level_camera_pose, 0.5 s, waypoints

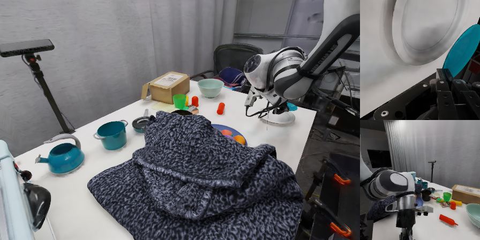R 472 412 715, 67 70 27, 42 -65 64, 5. Camera 500, -2 54 84, 100 4 0
R618603429567570527542435564005

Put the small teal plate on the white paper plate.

R615606434569568523544434561000
